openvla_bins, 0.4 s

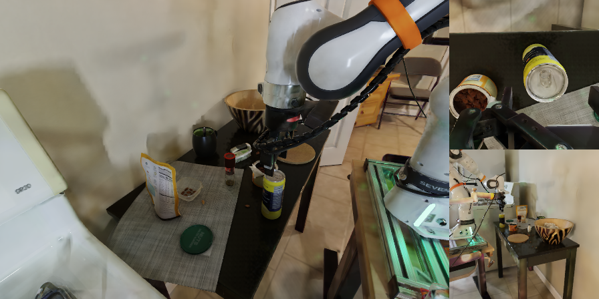R 132 41 556, 4 85 53, -56 46 -69, 85. Camera 508, -4 -85 -52

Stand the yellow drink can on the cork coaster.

127 152 144 128 128 128 245
